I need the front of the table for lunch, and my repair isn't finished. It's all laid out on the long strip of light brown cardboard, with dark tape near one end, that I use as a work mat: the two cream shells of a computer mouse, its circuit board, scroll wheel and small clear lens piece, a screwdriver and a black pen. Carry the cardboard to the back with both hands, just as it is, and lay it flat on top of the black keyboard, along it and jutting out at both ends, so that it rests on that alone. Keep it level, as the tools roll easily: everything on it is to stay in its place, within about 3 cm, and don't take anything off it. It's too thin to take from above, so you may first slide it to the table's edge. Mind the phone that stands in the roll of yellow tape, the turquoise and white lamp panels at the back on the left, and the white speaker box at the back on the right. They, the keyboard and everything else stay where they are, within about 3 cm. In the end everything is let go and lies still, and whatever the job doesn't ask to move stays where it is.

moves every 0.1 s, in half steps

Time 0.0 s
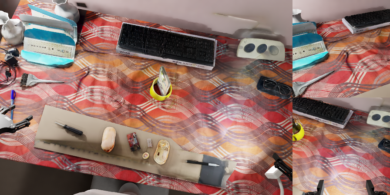C571 R612645255484558580598499521071e578637143 L404677293543558569586498448071e412649175

R492508502498496498460 L506504504500506502460
R482516505496490498460 L512506506498510504460
R476522507496486498460e513464485 L514508509498514504460e454468502
R478522505496486496460e515458481 L514508509498514504461e446460500
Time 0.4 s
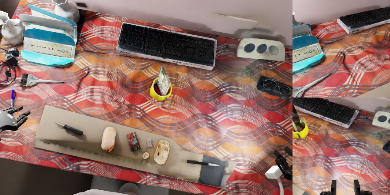C571 R609648257480559578596497527020e579634142 L406677295547559566582499443020e408646176

R478528501492488496472 L512516502496514506473
R482520501494492498489 L512510504498510504490
R482518503496492498500 L512508504498510502500e464472509
R482520505496488498500e516466493 L514508507498514504500e456466510
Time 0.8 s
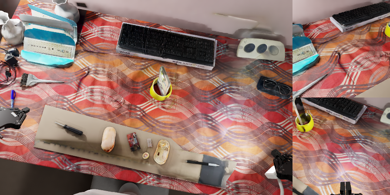C571 R605652257476562575594496533000e581630141 L408679296550560562577501436000e401642177

R478522507496486498500e522460493 L512516504496516506500
R478528503492488498500 L514512507496514504500
R478526503494488498500 L514510507496512504500
R484518503496490496500 L510506506498510504500e467472515
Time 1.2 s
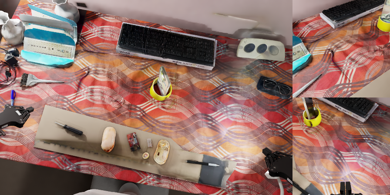C571 R601656258471565571591496541000e585625141 L411681297554563556571501430000e394638181

R484518503496490498500e516478501 L510508506500510504500e465468515
R482522505496490498500e520474501 L512514504498514506500
R480526503494488498500 L514514505496514504500
R478524503494488498500 L514510507496514504500
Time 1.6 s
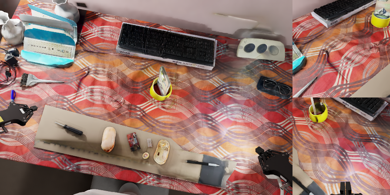C571 R598660259467567567588495548000e588622141 L413683298557566550565502424000e389634184

R480524503494488496500 L514510509498514504500e469476527
R484518503496490498500 L510506508500510502500e473474521
R484518503496490498500 L508512502498510504500
R484522503496488496500 L512514504496512504500
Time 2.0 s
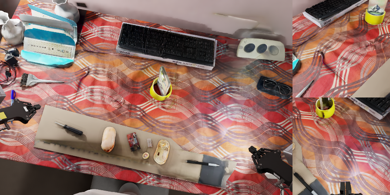C571 R595664260464570562584495554000e592620143 L415685300559567545559503419000e384630189

R480526503496488496500 L514512507498514504500
R482526505496488498500 L514508509498514504500
R480526505496488498500 L512510508498514504500e475474533
R486518503496490498500 L510508506500510504500e477472527
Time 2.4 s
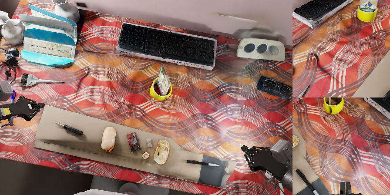C571 R591668261461572557579495561000e595619146 L418686302561569539551504414000e380628195

R486518501496490498500 L508512502498510506500
R486524503496490496500 L510514502496512504500
R484528503494488496500 L512512506498514504500
R482526503494486498500 L512512508498514504500
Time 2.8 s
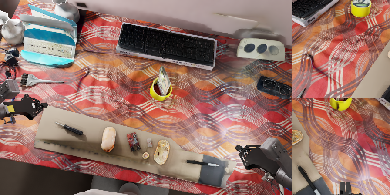C571 R588673262458574552574495567000e599618149 L419689302562571533544503410000e377624201

R482526503496488498500 L514512507498514504500
R488520502496492498500 L510508506498510504500e485476531
R488520502496490498500 L510508506498512504500e485472533
R488524504496488496500 L508514504498514504500
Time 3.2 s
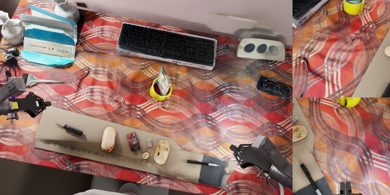C571 R585677262456576547569495572000e603616152 L422690304563573526536503407000e374620207

R486528503496488496500 L510514504498514504500
R486526503496488496500 L510512506498512504500
R486526503496488498500 L512512506498514504500
R488520504496490498500 L508510506498510504500e491474536
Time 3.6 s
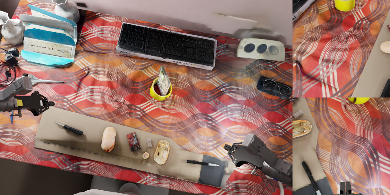C571 R583682263454579541563496578000e607615157 L424693305563575520527503404000e372617215

R490522502496490498500 L506510506500510504500
R490524504496488496500e517500525 L506514504498512504500
R490528504496488496500e519498529 L508516504498514504500
R488526504496488498500 L508512508498514506500
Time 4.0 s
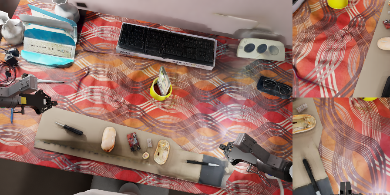C571 R580687263453581536557497582000e611614162 L426696306563576514519502402000e371611223

R490528502496488496500 L506514506498514506500
R492522502496490498500 L502510506500510506500
R492522502496490498500 L500510506500510504500e506534504
R494526504496490496500 L506510508500512502500
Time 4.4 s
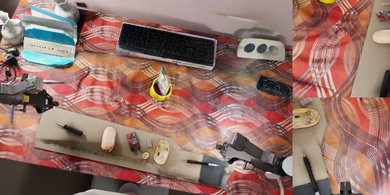C571 R579692264452582530551498586000e614611168 L426699305561579506510501400000e372610229

R492526502496488496500 L513510513500510500500
R492524500496488498500 L511506514500508502500
R494522500496490498500 L510508510500508502500
R496522502496492498500 L508508506500508502500
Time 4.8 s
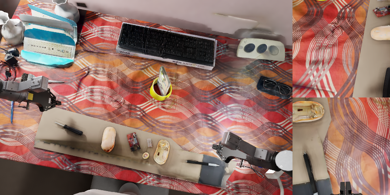C571 R578697264452584525544499590000e617608174 L427701307559581502503500400000e374619230

R496516502498494498500 L508506504500506500500e505508514
R498514500 L506506504e501498514
R498514500 L500508504
R498516498 L500508502
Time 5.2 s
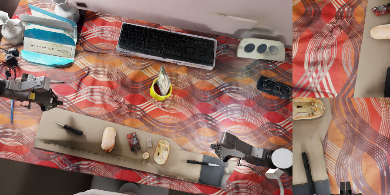C571 R577700264452585524543499590000e619607178 L428702307559581501501500400000e374620232

R498514498 L502506502500502500500
R498512498 L502508500
R498512498 L502506502e500492508
R498512498 L502506500e498488510
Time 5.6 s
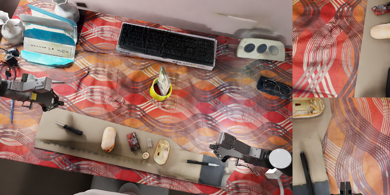C571 R577702264452585524543499590000e620606180 L428704307560580500500500400000e375621233

R498510498 L498504502
R498508498498498500500 L500504502
R498508498
R500508500 L502504500
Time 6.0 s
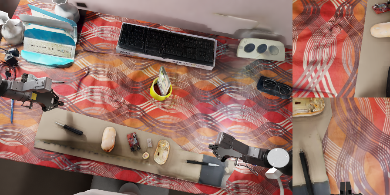C571 R577703264452585523542499591000e620605182 L428704307559581500500500400000e375620233

R500508498 L502504502
R498508498 L502506502
R498508498 L502504500e500492508
R498508498 L502504500e500490508
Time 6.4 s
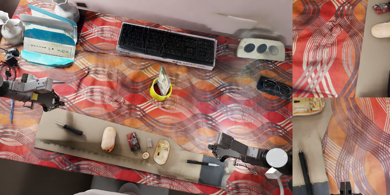C571 R577705264452585523542499591000e621604183 L428705307560580500500500400000e375620234

R500508498 L498504500
R498508498 L500504502500502502500
R498508500
R498506498 L502502502
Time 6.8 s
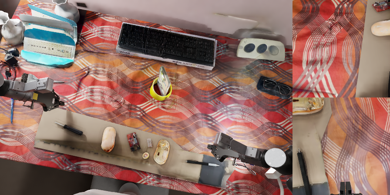C571 R576706265452585523542499591000e621603185 L428706308559581500499500400000e375620235

hold
hold
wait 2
R500506500 L502506500
R500512502 L500512500
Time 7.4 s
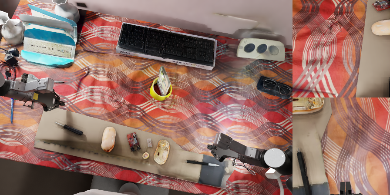C571 R576707265452585523542499591000e621603186 L428707308559581499499500400000e375621235

R498514500 L500514500
R498514498 L500512502
R498512498 L500510502
R500510500 L500510500
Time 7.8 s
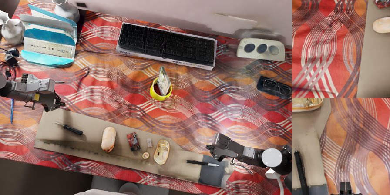C571 R576709265452585523542499591000e622601190 L428709308559581499499500400000e376622235

R500508500 L500508500
R500508498 L502506500e500492506
R498508498 L502506502e500492508
R498506498 L496506502
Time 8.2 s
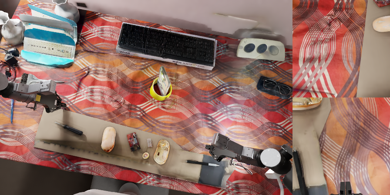C571 R576711265452585523542499591000e622601192 L429711308559581499499499400000e376622236

R500506500 L498504504
R500508500 L500504502
R500508498 L502506502
R498508498 L500508502
